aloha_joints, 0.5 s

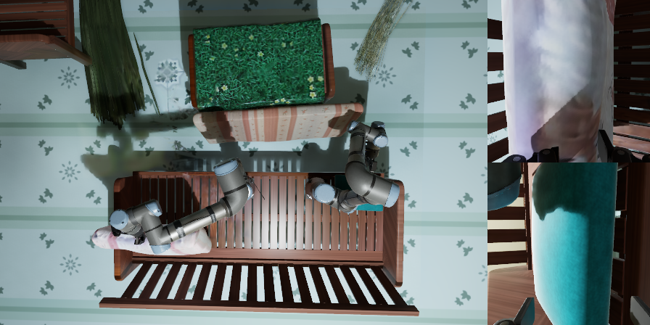R joints -113 -107 -118 -107 69 -101, 119 -540 89, -89 1 -45, 45 0 -89, 87. L joints 22 -89 -70 -102 114 25, -168 710 508, -44 -1 -90, 90 -2 -44, 38. Camera 219 167 1898, -2 4 -100, 0 -100 -4
[0.392, -1.550, -1.213, -1.775, 1.993, 0.438, 0.44, -1.977, -1.862, -2.054, -1.867, 1.212, -1.767, 1.00]

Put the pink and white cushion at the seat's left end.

[0.284, -1.514, -1.338, -1.699, 2.101, 0.331, 0.04, -1.991, -1.830, -2.031, -1.894, 1.214, -1.773, 1.00]
